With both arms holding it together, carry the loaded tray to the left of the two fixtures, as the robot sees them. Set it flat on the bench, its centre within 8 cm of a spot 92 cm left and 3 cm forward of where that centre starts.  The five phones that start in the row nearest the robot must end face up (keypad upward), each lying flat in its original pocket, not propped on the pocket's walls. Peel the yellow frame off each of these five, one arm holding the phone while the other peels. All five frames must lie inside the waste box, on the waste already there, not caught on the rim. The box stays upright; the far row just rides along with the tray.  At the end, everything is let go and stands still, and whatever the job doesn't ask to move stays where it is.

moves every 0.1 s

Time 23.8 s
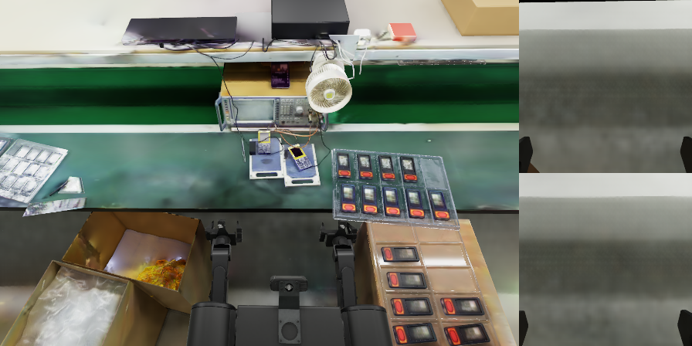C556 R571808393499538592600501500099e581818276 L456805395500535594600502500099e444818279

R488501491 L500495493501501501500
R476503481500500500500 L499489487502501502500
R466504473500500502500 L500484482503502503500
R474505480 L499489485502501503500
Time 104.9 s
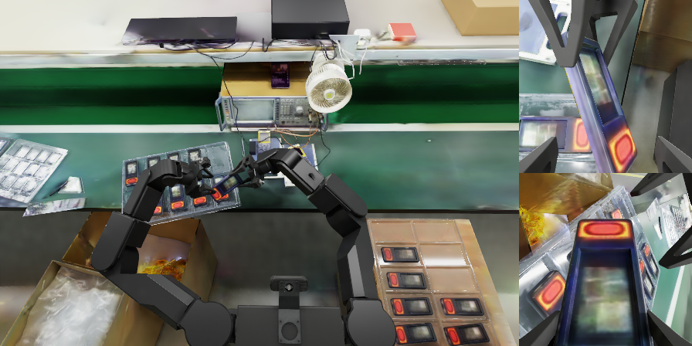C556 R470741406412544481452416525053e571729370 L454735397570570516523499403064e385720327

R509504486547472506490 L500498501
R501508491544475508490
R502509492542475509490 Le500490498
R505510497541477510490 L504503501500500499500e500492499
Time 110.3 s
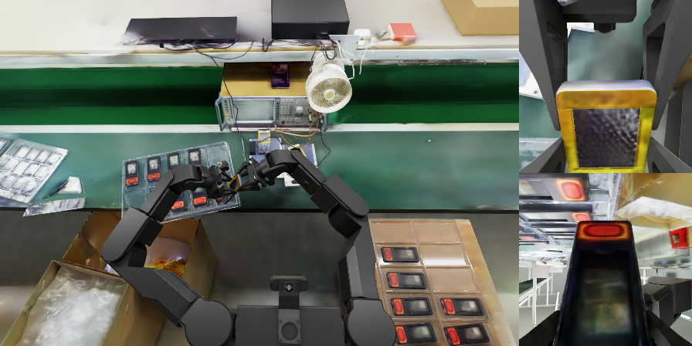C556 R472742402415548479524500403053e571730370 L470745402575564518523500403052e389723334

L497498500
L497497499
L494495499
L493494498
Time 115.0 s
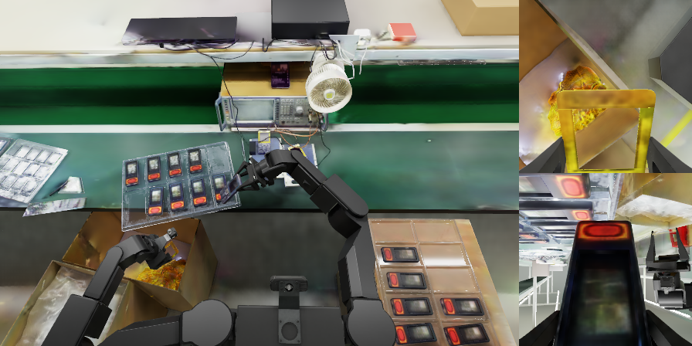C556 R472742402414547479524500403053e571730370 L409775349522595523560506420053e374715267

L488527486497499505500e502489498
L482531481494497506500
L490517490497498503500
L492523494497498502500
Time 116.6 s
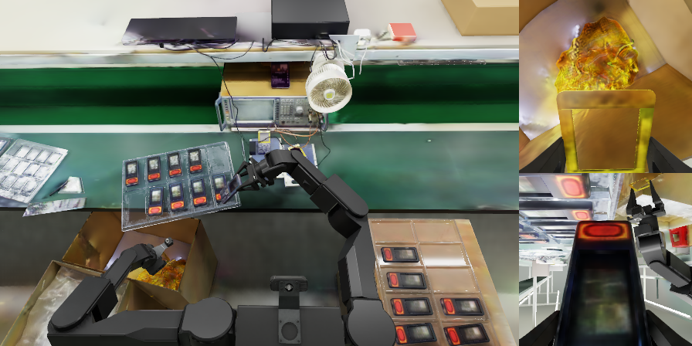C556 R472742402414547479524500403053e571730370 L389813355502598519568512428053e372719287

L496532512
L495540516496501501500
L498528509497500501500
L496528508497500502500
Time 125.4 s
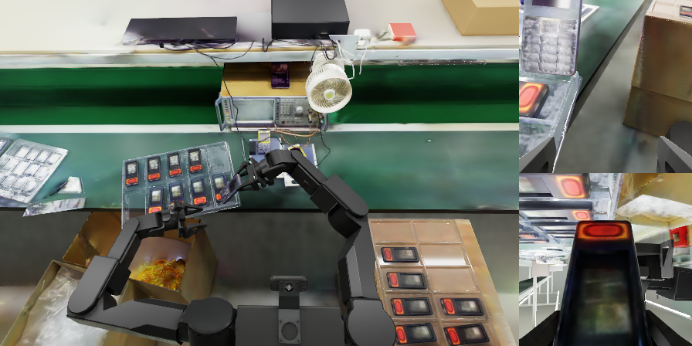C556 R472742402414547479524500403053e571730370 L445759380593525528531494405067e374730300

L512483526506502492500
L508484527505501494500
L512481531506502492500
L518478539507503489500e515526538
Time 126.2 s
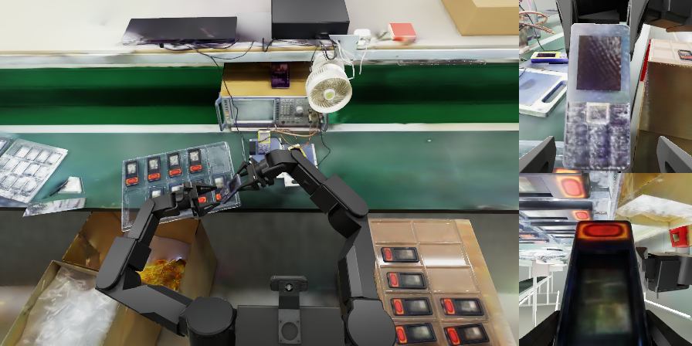C556 R472742402414547479524500403053e571730370 L457751397597506524524497403067e381742319

L517493511502502498500
L512493509
L510493508
L513494505
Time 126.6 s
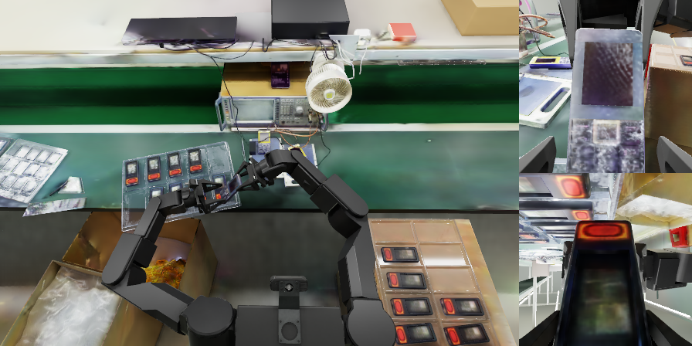C556 R472742402414547479524500403053e571730370 L461752400597504525525497403067e383744323

L515494504
L515493502
L514492501503502500500
L514492501503502500500
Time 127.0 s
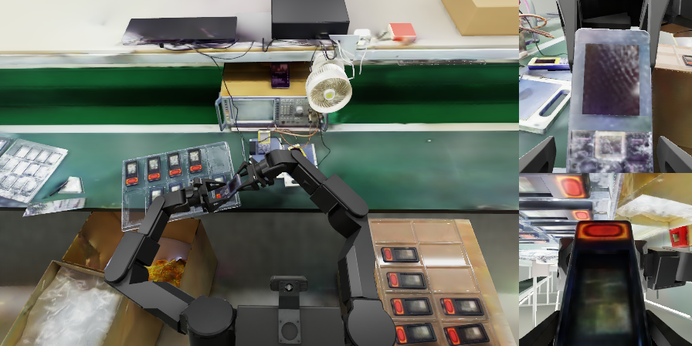C556 R472742402414547479524500403053e571730370 L464752401597504525525497403067e384745324

L514492501
L512492500
L509492500
L507492500
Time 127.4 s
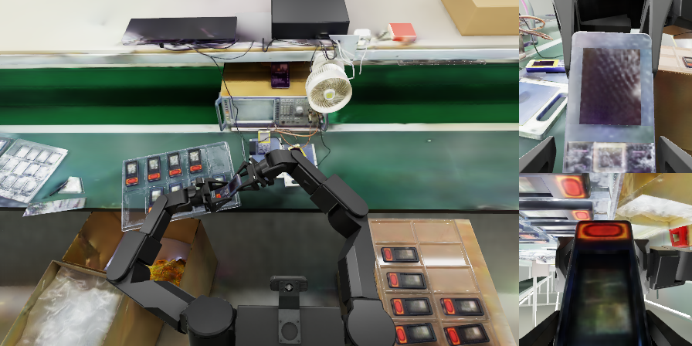C556 R472742402414547479524500403053e571730370 L466752401597504524524497403067e385745326

L506492500
L506493500
L506493500
L505495499
L503497499
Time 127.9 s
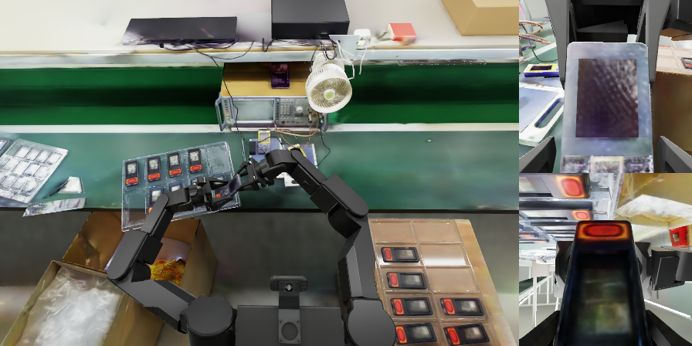C556 R472742402414547479524500403053e571730370 L467750401597503523523498403067e385745326

hold
hold
hold
hold
L500500500500500500475
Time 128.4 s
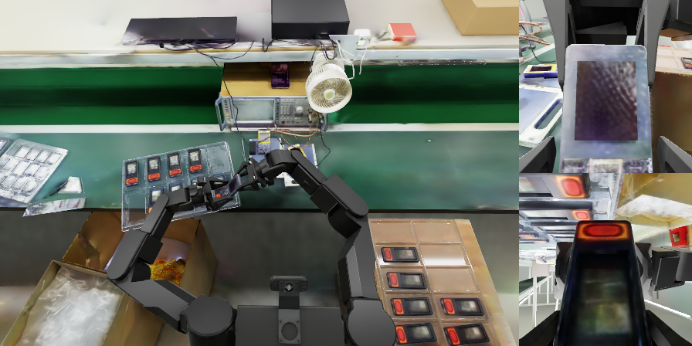C556 R472742402414547479524500403053e571730370 L468750401597503523523499403061e385745326

L500500500500500500475
L500500500500500500487
L500500500500500500490
L500500500500500500490
L500500500500500500490
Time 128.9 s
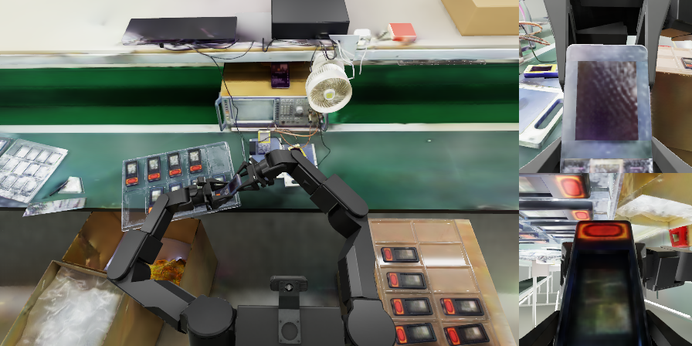C556 R472742402414547479524500403053e571730370 L468750401597503523523499403054e385745326

R500500500500500500518
R500500500500500500518
R500500500500500500513
hold
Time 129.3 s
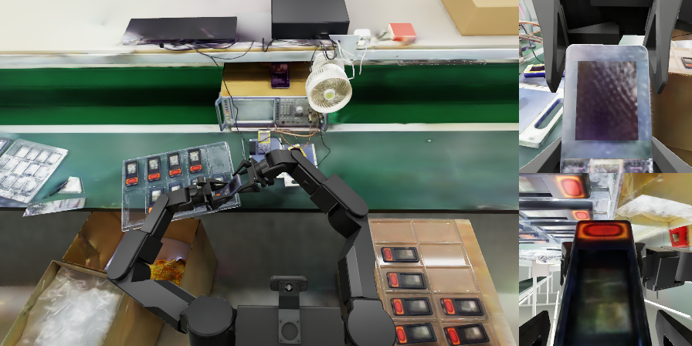C556 R472742402414547479524500403069e571730370 L468750401597503523523499403054e385745326

hold
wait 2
L486494498498497501490
L473488495497495501490
L463484493498494502490
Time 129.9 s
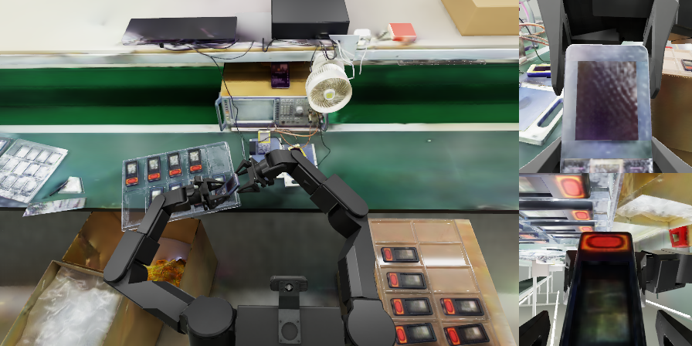C556 R472742402414547479524500403069e571730370 L463747400596505526526497404054e383742323

L457494497494488505490
L459504497490484506490
L475506493494491504490
L476505493494492503490
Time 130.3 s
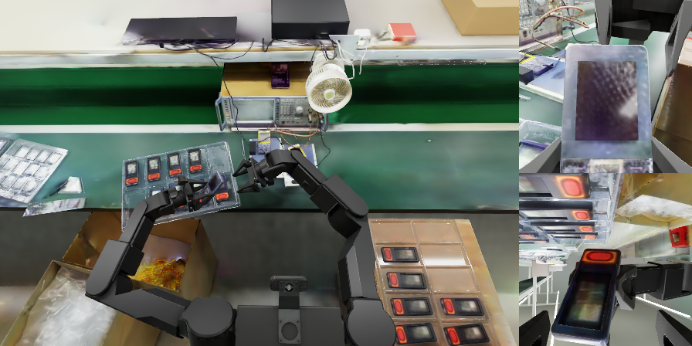C556 R472742402414547479524500403069e571730370 L450746400590514541542491410054e377735312

L470509496490487505490
R500500500481510494500 L460510493489484507490
R500500500462521489500 L455508492489483506490
R504507494461521486500 L460508493489484505490
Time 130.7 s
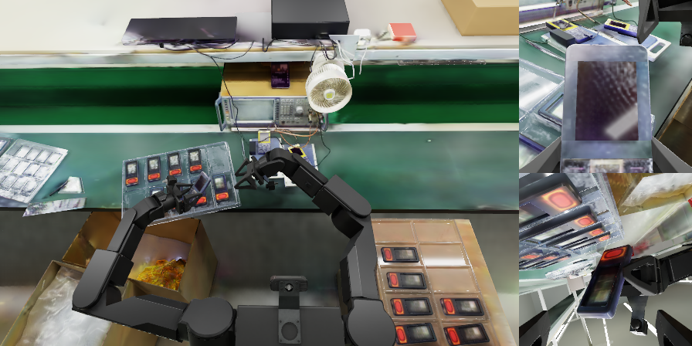C556 R471742405414547481504469405069e573729370 L437748400579526555560484421054e374730303

R502501489459520489500 L463509493489484506490
R499501489459520489500 L461508493490484506490
R499500490460520489500 L461505492491484506490
R500496493460521489500 L460504493490484506490
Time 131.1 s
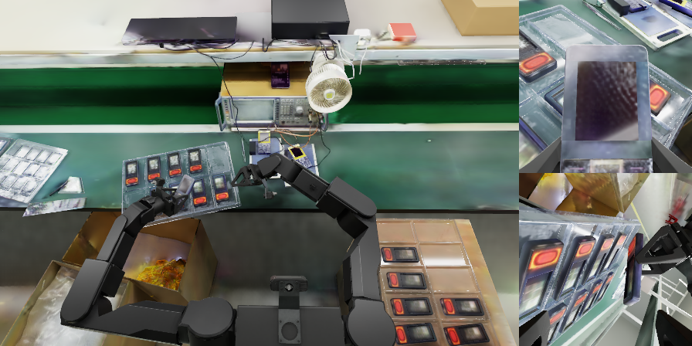C556 R472745403415548479463416459069e577729369 L420753399559544568580481443054e372724293

R500491496460522490500 L462503493490484505490
R499490498460522490500 L461503494491483505490
R496492497459522490500 L461503493491484505490
R491492498459522490500 L460502493491484505490
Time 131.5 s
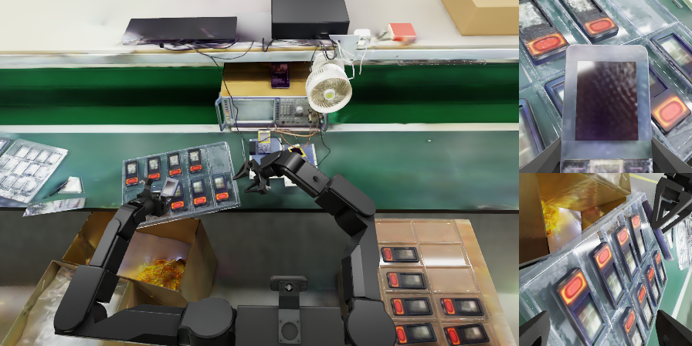C556 R474744402416550479446422532069e575728369 L405756398538559571592481466054e372721288

R491492499458523491500 L460502494491484506490
R492493502457524492500 L460502494491484506490
R493498502455524494500 L459500495492483506490
R492503502451525494500e507481500 L456498496492483506490
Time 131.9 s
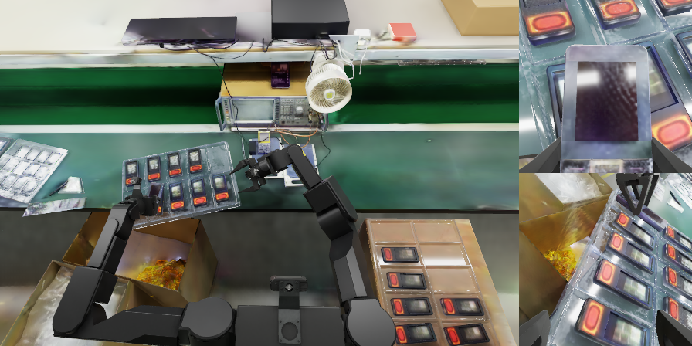C556 R469738400412542477459458581069e566736370 L392759396517572567599487490054e372721287

R503515507447529481500e523463500 L457497496492483506490
R513518510462522479500e523468500 L455497498493482506490
R516518504479511484500e516481499 L463499499494485504490
R506514497499500493500 L475500501496489502490
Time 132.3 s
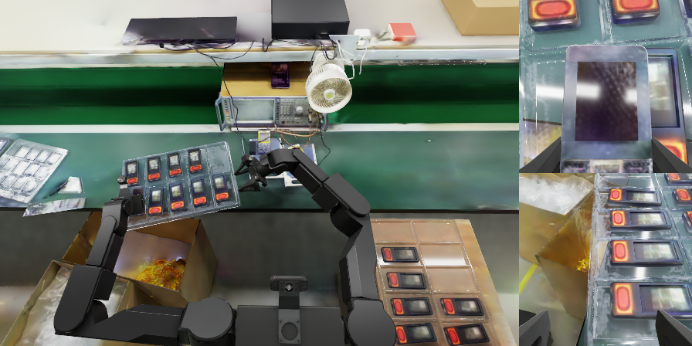C556 R473742404414548480478500597069e572727370 L377760395496580559599496512054e372721288

R497499494 L481505501498493501490
R496498496 L485509501499495501490
R496498496 L486513499498495501490
R496498497 L489514498498496501490
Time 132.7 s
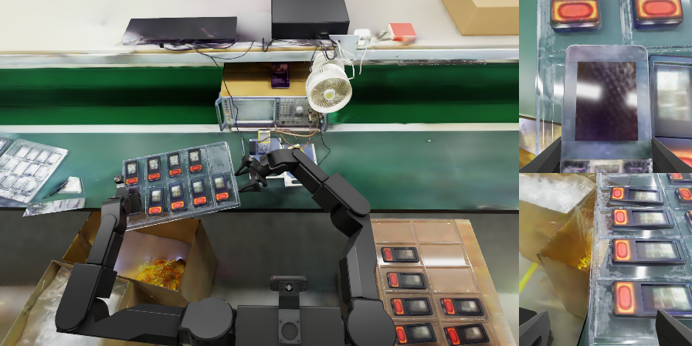C556 R473742403415548480477500597069e572727370 L374760396492580559598497517054e372722290

R496498497 L489517497497497501490
R496498497 L490518496496497500490e500506502
R497498498 L489516497497496500490e500506502
L491512498498497500490
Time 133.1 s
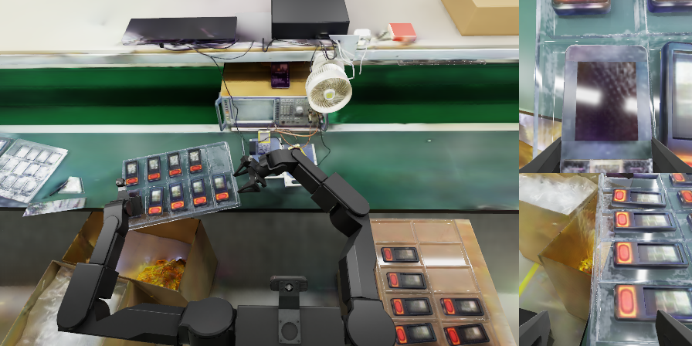C556 R472742403415548479476500597069e571727370 L373766395490582556598499519054e372723290

L490508498499497501490
L489506498499497500490
L491506498498497500490
L492506498
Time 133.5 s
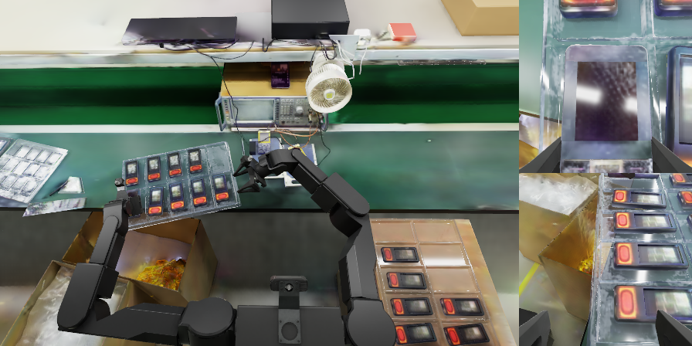C556 R472742403415548479476500597069e571727370 L372766396489582557598499520054e372724291

L494505498
L493504498
L493504498
L495504498
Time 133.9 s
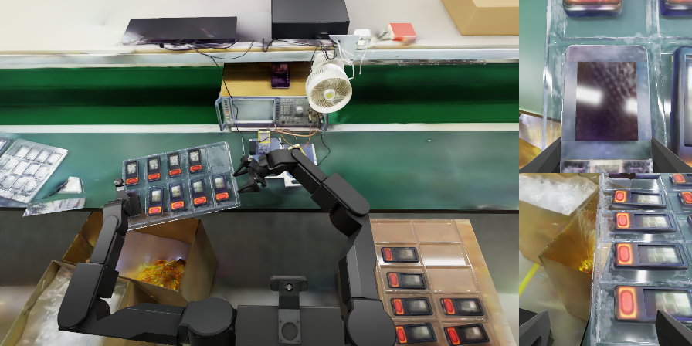C556 R472742403415548479476500597069e571727370 L371767395488582556598499522054e372724291

L497503498
L498501499
hold
hold
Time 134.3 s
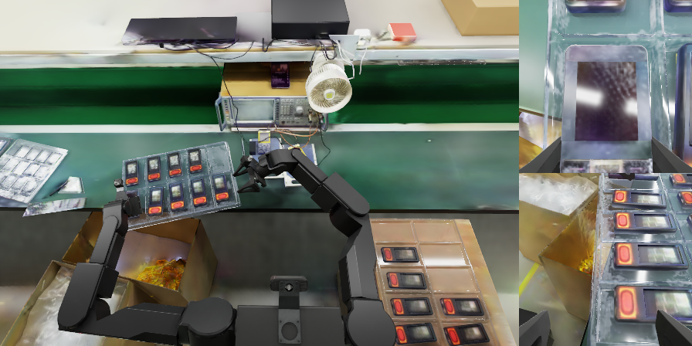C556 R472742403415548479476500597069e571727370 L370768395488582555598499522054e372724291

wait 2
L499504500
L499508500
L500511499
L501509499
